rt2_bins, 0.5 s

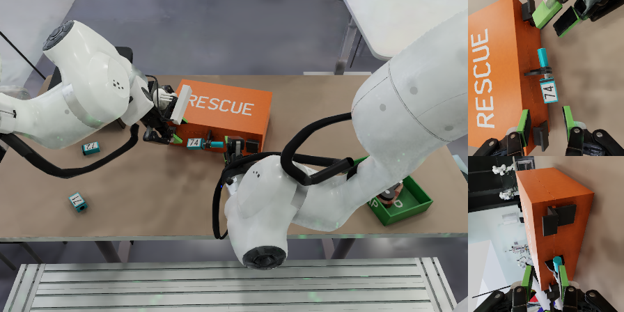R 431 1 99, 95 14 -28, -29 8 -95, 32. L 477 119 113, 22 -47 -85, -91 22 -36, 41. Camera -135 12 713, 66 -3 -75, -2 -100 2

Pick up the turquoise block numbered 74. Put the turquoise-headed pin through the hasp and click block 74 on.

0 118 85 185 129 129 128 58 130 172 174 127 128 129 59
